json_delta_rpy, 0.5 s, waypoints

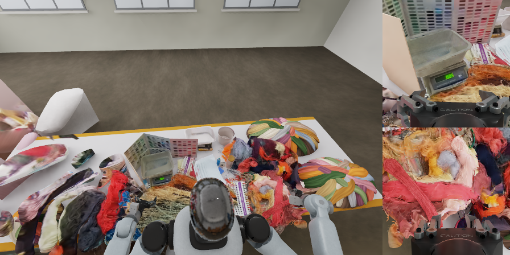R 210 -612 266, 46 -23 -86, 84 -20 50, 48. L 297 328 199, 78 -22 -59, -29 -96 -1, 101. Camera -124 72 1340, 67 -5 -74, -6 -100 0

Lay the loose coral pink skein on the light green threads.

{"right": {"position": {"x": -14.0, "y": -4.5, "z": -80.0}, "rotation": {"roll": -0.3, "pitch": 26.8, "yaw": 21.3}, "grip": 0.47}}
